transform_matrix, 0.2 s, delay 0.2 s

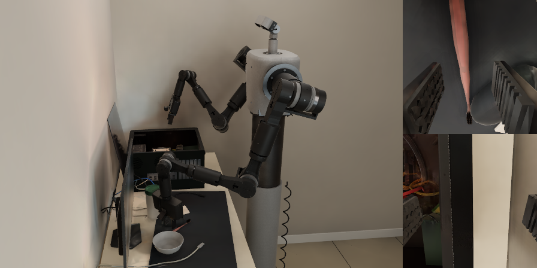R 479 -425 271, 30 1 -95, 2 -100 -1, 80. L 502 343 51, -8 -13 -99, 68 -73 4, 36. Camera 513 1776 982, -9 -93 -34, -99 10 0
right matrix: 0.954 0.017 0.298 0.479 0.014 -1.000 0.013 -0.425 0.298 -0.008 -0.955 0.271; gripper: 0.080
left matrix: 0.729 0.679 -0.081 0.502 0.667 -0.733 -0.134 0.343 -0.150 0.044 -0.988 0.051; gripper: 0.036

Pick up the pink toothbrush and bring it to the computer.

right matrix: 0.955 0.018 0.297 0.480 0.014 -1.000 0.013 -0.423 0.298 -0.008 -0.955 0.272
left matrix: 0.716 0.691 -0.096 0.500 0.681 -0.723 -0.119 0.344 -0.152 0.020 -0.988 0.043
